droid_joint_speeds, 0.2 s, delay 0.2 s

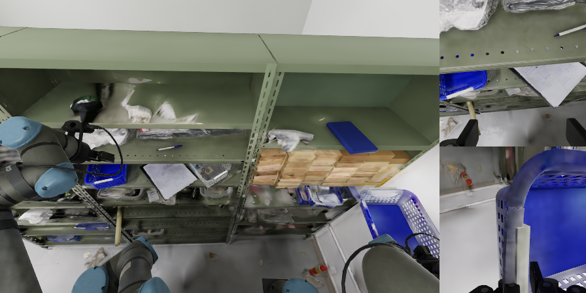R joints -157 -93 -130 -13 104 -149, 147 -865 552, 45 -37 -81, 88 4 48, 13. L joints -46 -53 -110 -86 71 41, 373 406 811, 49 -1 -87, -1 -100 0, 88. Camera -61 -56 1361, 70 0 -72, 4 -100 3

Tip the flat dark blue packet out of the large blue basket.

[0.36, -0.73, -0.53, 0.89, 0.18, 0.04, 1.00, 0.00, 0.00, 0.00, 0.00, 0.00, 0.00, 0.00]
